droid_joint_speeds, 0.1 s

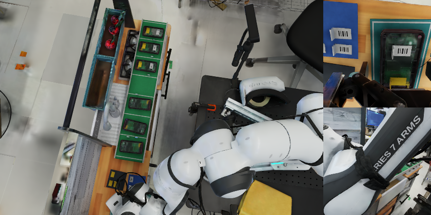R joints 19 70 15 -80 -44 153 54, 593 385 22, 16 1 -99, -15 99 -2, 87. Camera 455 201 1291, 5 -24 -97, -98 -19 0

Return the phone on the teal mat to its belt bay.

[-0.02, 0.00, 0.02, 0.00, 0.01, -0.01, -0.05, 0.11]
